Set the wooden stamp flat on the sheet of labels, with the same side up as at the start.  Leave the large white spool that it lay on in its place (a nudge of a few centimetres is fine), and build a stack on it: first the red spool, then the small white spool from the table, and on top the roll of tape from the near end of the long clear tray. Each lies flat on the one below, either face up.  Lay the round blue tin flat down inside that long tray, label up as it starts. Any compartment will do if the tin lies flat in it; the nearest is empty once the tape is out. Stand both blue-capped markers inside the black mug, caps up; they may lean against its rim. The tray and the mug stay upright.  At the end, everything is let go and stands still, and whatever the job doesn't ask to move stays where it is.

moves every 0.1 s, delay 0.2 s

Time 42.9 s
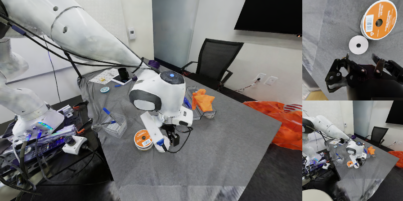C542 R516626316500600500461500592089e416498336

hold
R499498500
R499498500
R498498500
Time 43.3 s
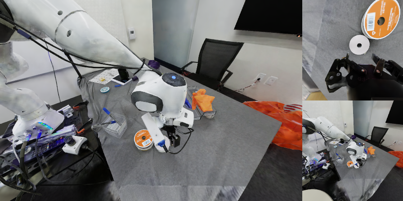C542 R516627316500600500461500592089e417499336

R498498500
R498498501
R498498501
R498498501
R498498501
R498498501
R498498501
R498498501
R498499501
R497500500
R498500500
hold
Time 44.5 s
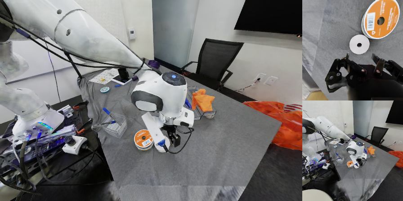C542 R516626316500600500461500592089e417499336

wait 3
R500504499
R500508498
R500519498
R502530498
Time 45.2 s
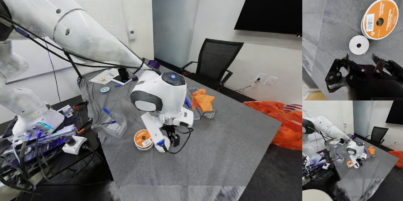C542 R515627316500600500461499592089e417499336

R502532497
R503531496
R500522494
R497514492
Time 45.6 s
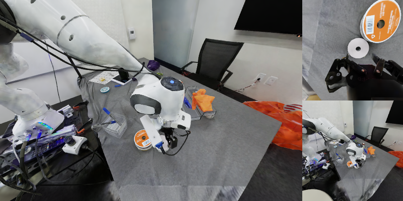C542 R513633316497600500462499592089e418500336

R494510491
R491510490
R492510491
R493510492
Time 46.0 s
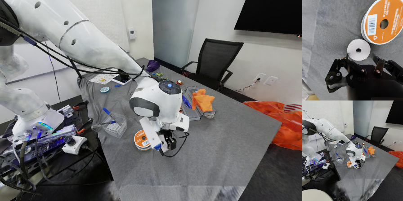C542 R512633315499600500461500592089e418501336

R495510494
R496510495
R496510495
R497510495
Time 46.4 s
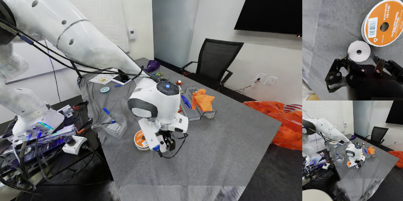C542 R512634314500600500461500592089e418500336

R497510496500500500460
R497510496500500500460
R496511497500500500460
R494515500501499501460
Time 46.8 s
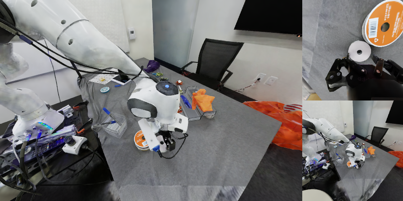C542 R512632313501600500462501592076e417499336

R495517498500500501460e505510497
R496519496500500501460
R496520495499499501460
R496520495499499501468e507514497
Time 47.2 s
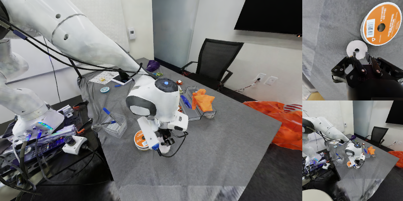C542 R512630315501600501462500592033e416497336

R496520494499499501478
R496520493499499501488
R497520492
R497520491
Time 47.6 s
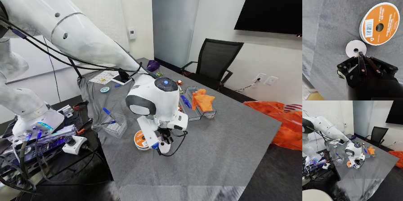C542 R511630315501600501462499592000e416497336

R497520491
R497515491
R497510492
R498505491499499501540
R499501491499499501540
R508501490498499501540
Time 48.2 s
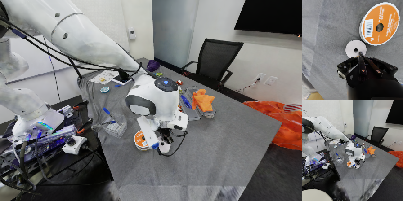C542 R511630315501600501462499592004e416497336

R518502491498499502540
R523502493498498502540
R527502493498498501540
R523504493498498501540
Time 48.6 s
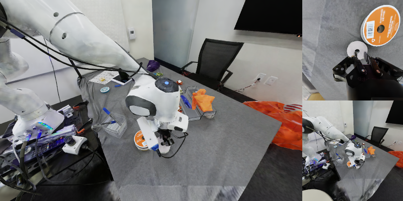C542 R512629314500600501462499593043e416498335

R518505492498499501535
R513505492498499501526
R511504493498499500516
R510504493498499500506
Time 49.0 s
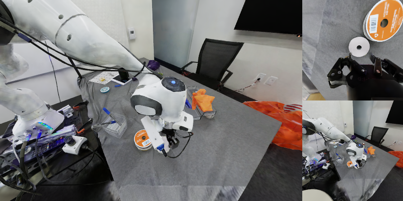C542 R515629314499600501462499592082e418500335

R510503494
R509502495
R508501496
R506500498
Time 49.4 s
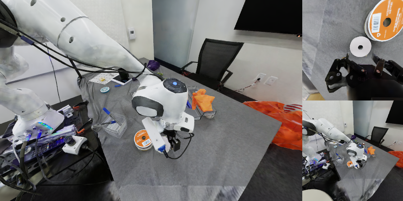C542 R517630312499600500461499592089e418502335

R503499500
hold
R499499501
R499499501
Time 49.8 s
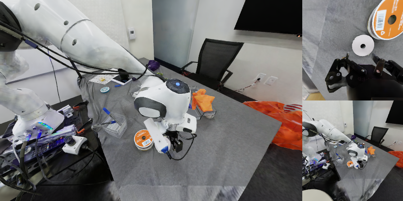C542 R518631312499600499460500592089e419504335

R498499501
R498499501
R498499501
R498499501
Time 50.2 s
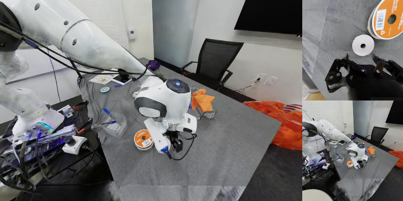C542 R518631312499600499461500592089e419504335

R498499501
R498499501
R498499501
R498499501
R498499501
R498499501
R498499501
hold
R499498500
R500498500
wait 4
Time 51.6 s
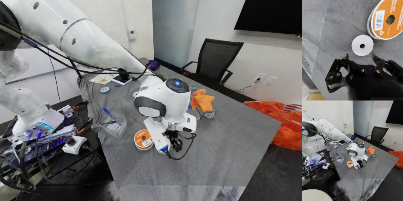C542 R518630312499600499461500592089e419503335

hold
R501501503
R501500506
R501502506
R501503505
R501511503
R501519501
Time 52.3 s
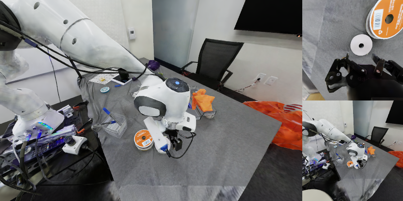C542 R518631313499600500461500592089e419503335

R502520500
R504520499
R506516498
R508511498
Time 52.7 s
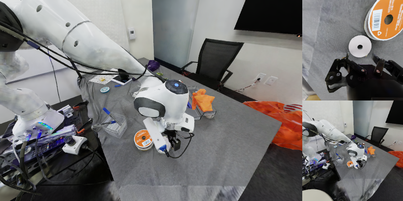C542 R516634314497600500461499592089e419504335

R509508498
R509507499
R506506497
R503506496
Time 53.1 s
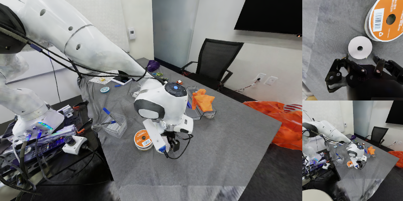C542 R516635314497600500461499592089e420505335

R497506494
R491506492
R489504492
R489501492
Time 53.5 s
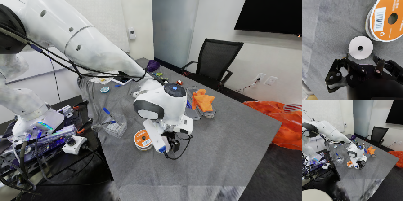C542 R515636313498600500461500592089e420505335

R492498494
R495496496
R496496497
R497496497
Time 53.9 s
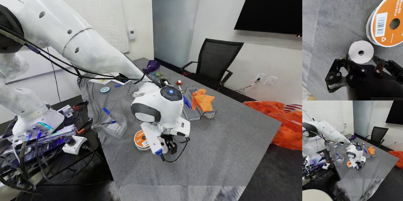C542 R513637312498600499462500593089e419504334

R497497497
R498498498
R498500498501500500460
R499501499501500500460
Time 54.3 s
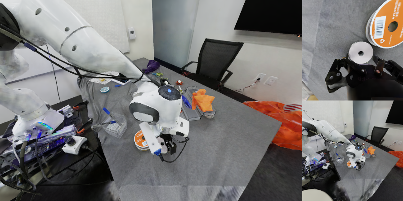C542 R512636312499600499461500592089e419503334

R500501499501500500460
R500502500501500499460
R500501500501500499460
R500501501501500500460
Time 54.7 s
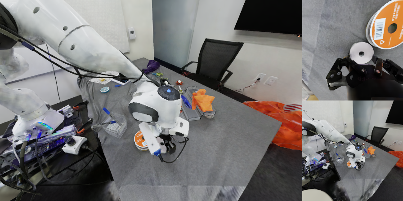C542 R512636311499600499461500592081e418502334

hold
hold
hold
hold
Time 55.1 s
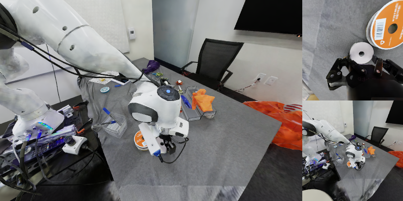C542 R512636311499600500461500592081e418502334

hold
hold
hold
hold
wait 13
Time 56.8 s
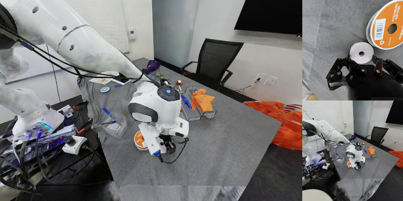C542 R512636311499600500461500592081e418502334

R503501499
R506501499
R507493499
R508484498
R511462497
R513442497
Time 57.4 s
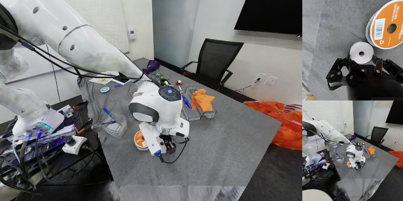C542 R512635311498600501461499592081e418502334

R506428497
R498421497
R471436501
R446455505
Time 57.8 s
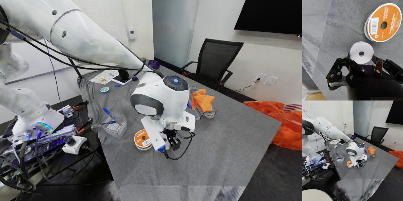C542 R516621312499600502461498592081e415496334

R424474509497501500490
R415485511497500499490
R429493509496500498490
R445497505496500497490
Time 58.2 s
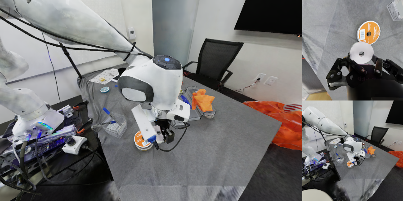C542 R503613315497600503461496592081e408484336

R466510500496500496490
R481522496496500496490
R491524494497500496490
R498523495497500496490
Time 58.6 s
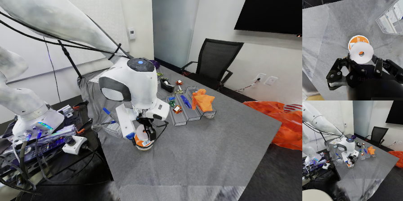C542 R489617318496600502462496592081e402478337

R502515496497499496490
R505508497498499496490
R505501497498500496490
R506498497499500496490
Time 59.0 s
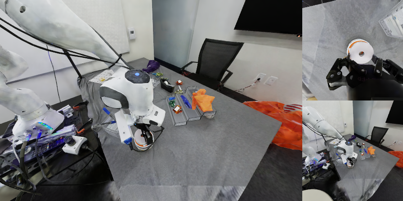C542 R487624317496600501462497592081e404480337

R506498497499500496490
R506498497499500496490
R506498497499500496490
R506498497499500496490
R504498498499500497490
R501498499
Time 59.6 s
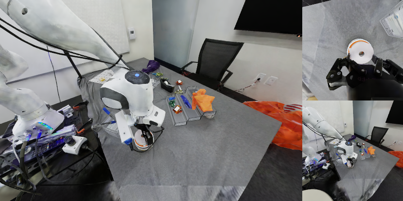C542 R488624317498600501462499592081e405481337

R499498499
R499498499
R498497499
R498497500
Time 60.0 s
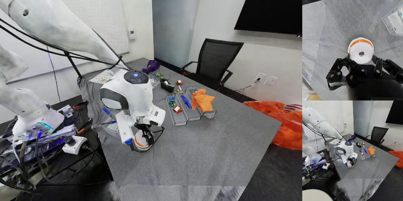C542 R489624317499600500461500592081e405481337

R498497500
R498497500
R498497500
R499498500
R499498500
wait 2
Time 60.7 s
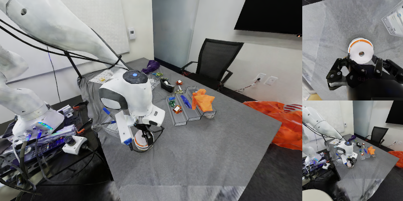C542 R489624316500600500462500592081e404480337

hold
R502501502
R503501503
R505501505
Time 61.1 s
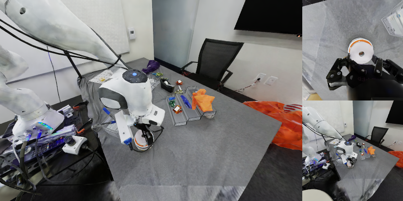C542 R489623317499600500461500592081e404480337

R506501506
R506501504
R506501502
R506500501
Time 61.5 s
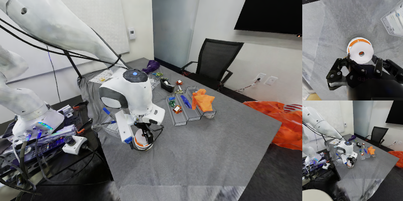C542 R489623318499600500461499592081e404480337

R506500500
R505501500
R503502501
R501503501
